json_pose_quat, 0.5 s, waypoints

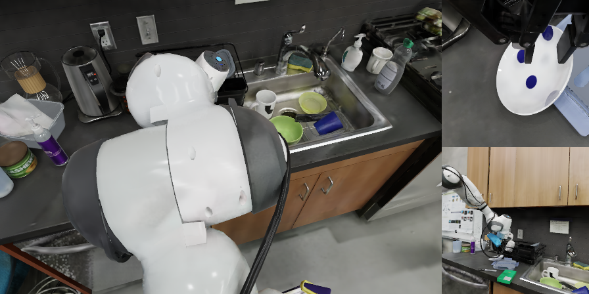R 617 -35 231, 27 39 -88, -24 -86 -45, 31. Camera 0 19 927, 57 -21 -79, -34 -94 1
{"arm": {"position": [0.617, -0.035, 0.231], "rotation": [0.218, -0.958, 0.152, -0.105], "gripper": 0.031}}

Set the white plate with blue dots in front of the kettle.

{"arm": {"position": [0.629, -0.095, 0.229], "rotation": [0.279, -0.950, 0.122, -0.069], "gripper": 0.030}}
